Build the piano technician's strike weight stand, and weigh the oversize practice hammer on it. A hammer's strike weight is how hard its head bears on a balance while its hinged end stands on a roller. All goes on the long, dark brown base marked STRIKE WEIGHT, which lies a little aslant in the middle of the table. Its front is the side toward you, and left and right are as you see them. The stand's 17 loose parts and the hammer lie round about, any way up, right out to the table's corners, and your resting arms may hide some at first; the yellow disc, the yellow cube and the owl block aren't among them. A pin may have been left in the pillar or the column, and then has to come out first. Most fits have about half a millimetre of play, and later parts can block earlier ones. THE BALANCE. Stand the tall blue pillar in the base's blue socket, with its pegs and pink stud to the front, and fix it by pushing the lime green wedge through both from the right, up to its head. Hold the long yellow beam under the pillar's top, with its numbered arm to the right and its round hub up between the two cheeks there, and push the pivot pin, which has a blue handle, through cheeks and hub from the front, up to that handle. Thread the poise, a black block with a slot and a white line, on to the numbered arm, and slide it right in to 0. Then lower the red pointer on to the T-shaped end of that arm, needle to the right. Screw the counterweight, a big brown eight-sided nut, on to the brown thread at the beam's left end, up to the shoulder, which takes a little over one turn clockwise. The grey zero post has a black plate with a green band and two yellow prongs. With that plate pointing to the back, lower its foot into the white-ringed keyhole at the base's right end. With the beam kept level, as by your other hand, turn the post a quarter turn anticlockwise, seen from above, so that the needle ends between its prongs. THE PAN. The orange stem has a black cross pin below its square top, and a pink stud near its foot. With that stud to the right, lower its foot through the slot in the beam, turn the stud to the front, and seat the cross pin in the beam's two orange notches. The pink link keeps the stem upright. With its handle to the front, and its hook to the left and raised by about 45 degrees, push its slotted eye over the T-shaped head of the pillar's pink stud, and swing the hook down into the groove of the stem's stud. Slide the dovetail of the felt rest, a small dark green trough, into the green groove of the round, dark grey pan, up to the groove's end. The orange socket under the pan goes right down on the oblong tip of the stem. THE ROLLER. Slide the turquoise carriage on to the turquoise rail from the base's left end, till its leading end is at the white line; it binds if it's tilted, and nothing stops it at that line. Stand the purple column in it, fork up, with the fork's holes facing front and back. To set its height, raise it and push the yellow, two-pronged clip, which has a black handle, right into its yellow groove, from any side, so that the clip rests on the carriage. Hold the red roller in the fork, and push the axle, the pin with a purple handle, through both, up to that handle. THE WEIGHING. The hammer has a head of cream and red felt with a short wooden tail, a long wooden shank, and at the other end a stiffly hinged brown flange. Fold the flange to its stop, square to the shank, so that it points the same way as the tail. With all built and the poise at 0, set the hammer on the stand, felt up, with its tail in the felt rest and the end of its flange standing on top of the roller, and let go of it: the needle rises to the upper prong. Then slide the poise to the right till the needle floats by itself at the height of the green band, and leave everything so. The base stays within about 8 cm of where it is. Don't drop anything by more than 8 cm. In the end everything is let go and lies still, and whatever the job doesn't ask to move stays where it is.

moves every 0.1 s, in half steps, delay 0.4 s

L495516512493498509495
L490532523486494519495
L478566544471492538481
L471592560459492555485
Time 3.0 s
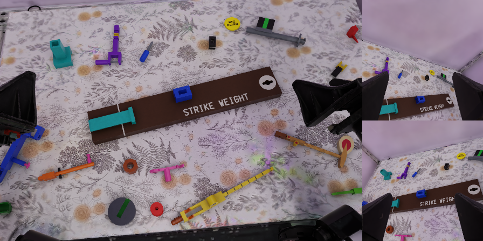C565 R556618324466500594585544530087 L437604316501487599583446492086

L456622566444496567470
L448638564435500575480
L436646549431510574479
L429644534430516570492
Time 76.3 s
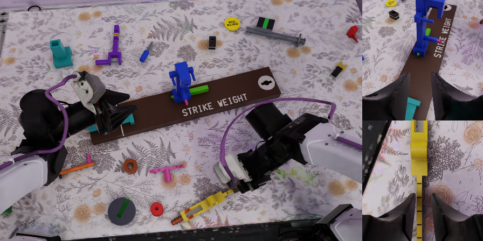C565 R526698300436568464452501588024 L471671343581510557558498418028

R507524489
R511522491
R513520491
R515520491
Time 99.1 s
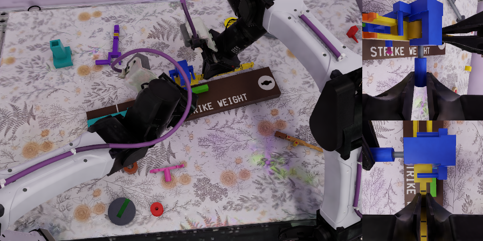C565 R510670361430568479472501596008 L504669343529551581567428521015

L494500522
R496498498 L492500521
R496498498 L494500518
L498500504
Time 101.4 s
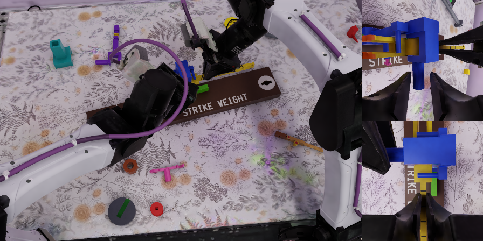C565 R510670361430568479473502596008 L504668348529549582566428520026

L501512488494502499500
L503510490494502499500
L503508492
L503506492
L505504494
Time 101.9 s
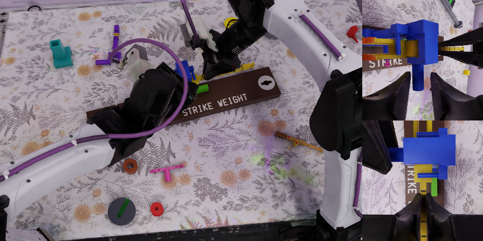C565 R510670361430568479473502596008 L503668348529549582566428520027

L502502496
hold
hold
hold
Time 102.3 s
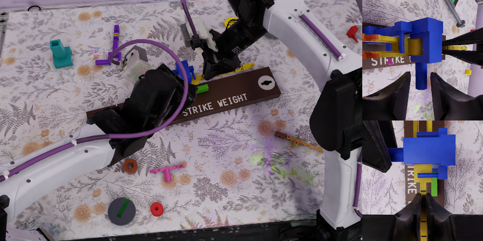C565 R510670361430568479473502596008 L503669347529551581567429521027

hold
R500504502499500508493
R502508504497500514493
R500508502497500514493
R502506504499500510493
R504504504
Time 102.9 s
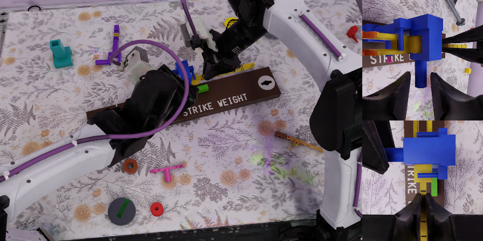C565 R510670361430568479473502596008 L504670347529551581566428521027

R504504502
R504504502502500502514
R504504502502500502513
R506504505502500502512
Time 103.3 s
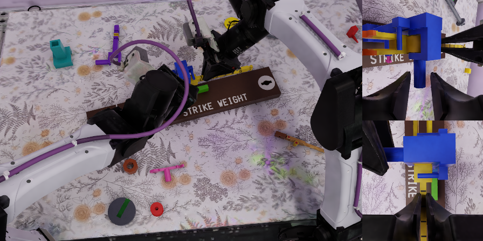C565 R510671361427564477473503596008 L504670347529551581566428521027

R514524505501502492500
R517546508495502486500
R516550505493502483500
R513542507495502486500
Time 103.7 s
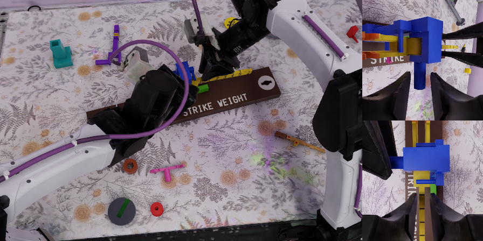C565 R508667360423560478472500596020 L504670347529551581566428521027

R511540507495502486500
R510532505495502488500
R508518501497502492500
R504504500
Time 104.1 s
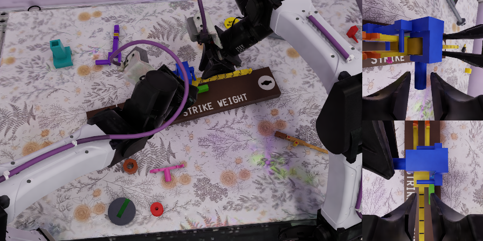C565 R509666360422559478472498596020 L504670347529551581567429522027

R500494498
R500492498
R498492498
R498492498
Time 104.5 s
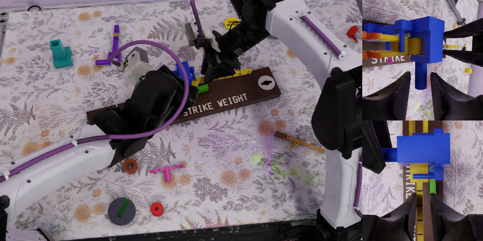C565 R510672361426563478473502596020 L504670347529552581567429522027

R498492498
R498492500
R498492500
R498492500
R498492500
R506472501 L493488485
R514452503 L487480469
R520432506 L479466446502502502500
R526428504 L474452429
R524440496494502495500 L466462433516516523500
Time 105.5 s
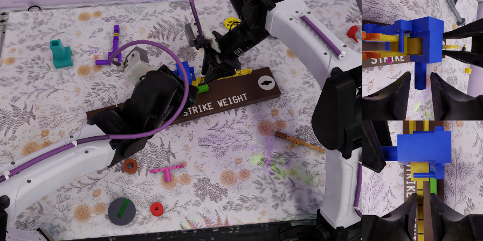C565 R510672361426564478473502596020 L504670347529551581566428521027

R523454490489504489500 L459480444526528546500
R523468490486514477506 L451508466542542572500
R529476492485526465506 L451518482553550587500
R538492505486550451508 L456514494559552589500
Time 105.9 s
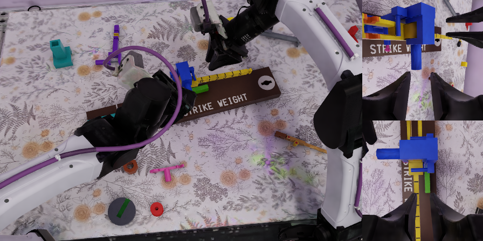C565 R513660363425563482474498597020 L502663340533548581566427517027

R542504520489568443505 L465498505563552586500
R537524535493580445508 L477484512560548573500
R530528549502586452506 L479480516555540563500
R523530564511588463506 L485480517544530548500
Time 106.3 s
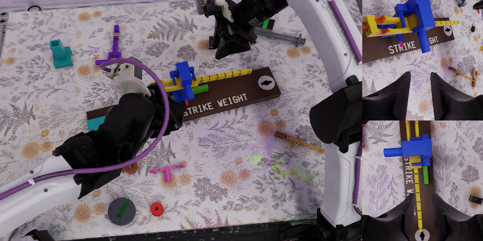C565 R516649364428568487481499598026 L495664334535544583584447492027

R518526572518586473500 L489480513537524537500
R512512575527580484500 L495482510526516524500
R505500577535576491500 L497484508517510514500
R500496574536568497500 L497486506509506507500
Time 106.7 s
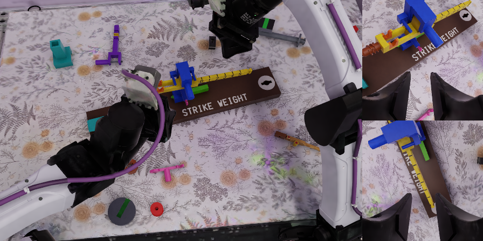C565 R522652366446584504514505599034 L490664334540536584591483464027

R494494572536564499500 L500488504506504503500
R492496570536558503500 L500490504
R492498566536554505500 L500490504
R493498560536550507500 L500490504
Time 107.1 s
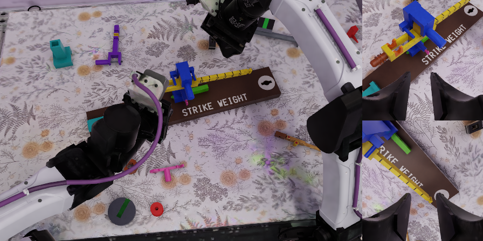C565 R525658373462590523547497588036 L489663336543532584589498455027

R491492559535548509500 L500490502
R489490559537546513500 L500492500
R487490559537546513500 L502496500
R489494555537546515500
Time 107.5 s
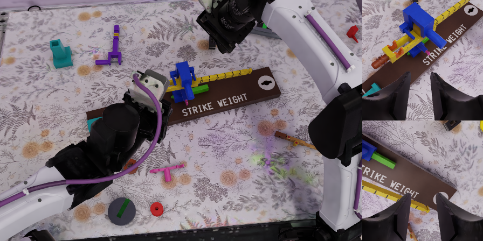C565 R525662378472588539567488574036 L489663336544532584589500454027

R487492555539546515500
R487494555539544517500
R487494555541544518500
R487494555540544520500
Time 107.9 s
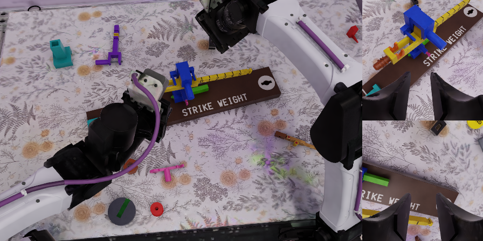C565 R525666382479584551580485559036 L489662336544531584589500454027

R487494555542544520500
R487496553542544522500
R487500553542544524500
R490506551542544524500
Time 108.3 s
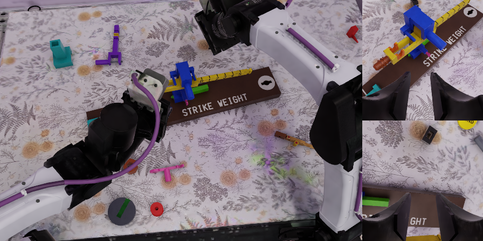C565 R525672386486578561589484542036 L489662336544531584589500454027

R490510551542542524500
R492518549540540524500
R492526547536538523500
R494536546534534521500
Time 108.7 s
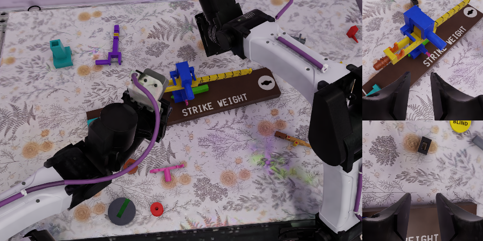C565 R524677389492571570596486525036 L489662336544531584589500454027

R494548544531532519500
R497558538527530514500
R497556536525526514500
R501550540523522510500
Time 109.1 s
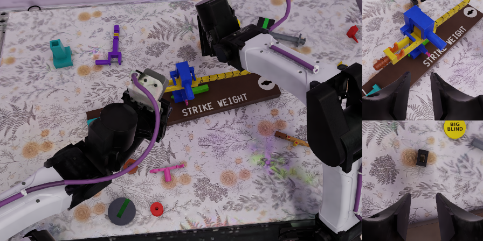C565 R523681393497561579599493509036 L489662336544531584589500454027

R506544545521520510500
R508534549518516506500
R508526551516514503500
R508510543516512501500
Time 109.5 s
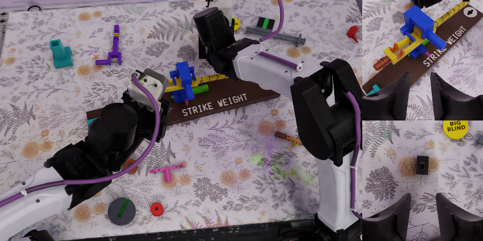C565 R523690396501556583600499499036 L489662336544531584589500454027

R509490541518512504500
R507480533518510504500
R505478531516510503500
R506480529516510503500
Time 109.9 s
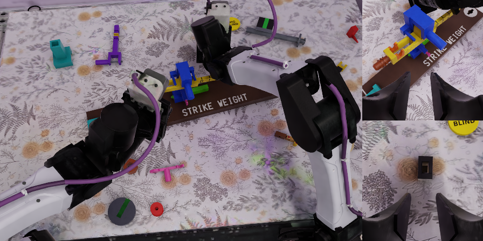C565 R522698399502555583600500497036 L489662336544531584589500454027

R508482527516510501500
R508486523514510501500
R507494517510508501500
R503498510506504501500
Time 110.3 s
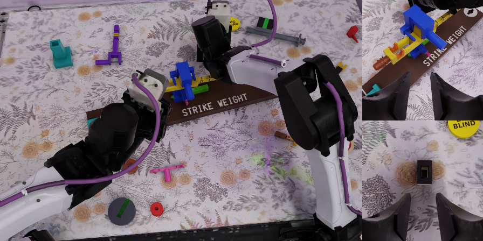C565 R522698401503554584600501496036 L489662336544531584589500454027

R502498504
hold
hold
hold
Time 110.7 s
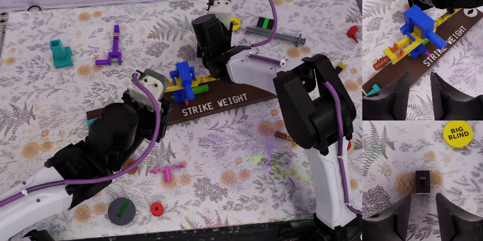C565 R523697403506549587600502493036 L489662336544531584589500454027

R500502496
R500502496
R500502496
R500502496
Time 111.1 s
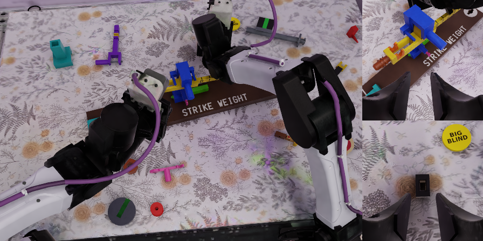C565 R523696404506547588600502492036 L489662336544531584589500454027

R500502496
R500502496
R501510508
R500516518496496500500
R500520522
R498522526
R494524520496494498500
R490520517496494498500
R491520515496494498500
R491518515496494498500
R493516513498494498500
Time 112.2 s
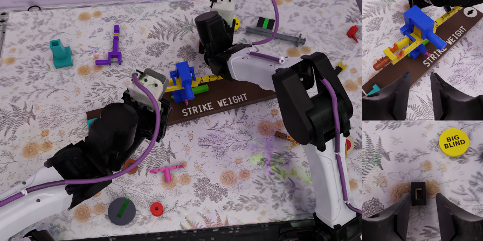C565 R525697407507547588599503490036 L489662336544531584589500454027

R493516513496492498500
R493516511496492498500
R491512511498492498500
R491510507498494498500
